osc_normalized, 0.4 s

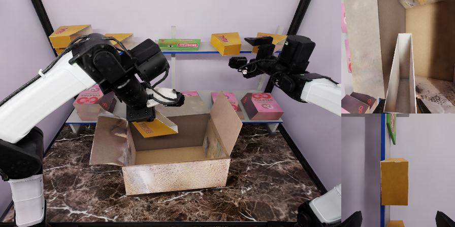R 478 -271 395, 91 41 0, 0 0 100, 86. L 229 66 310, 44 -20 -88, -90 -9 -43, 31. Camera -173 0 653, 76 1 -65, 0 -100 -1

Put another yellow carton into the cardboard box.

[0.000, 0.000, 0.000, 0.000, 0.000, 0.000, -0.89, 0.002, 0.001, 0.000, -0.002, -0.004, 0.004, 0.37]
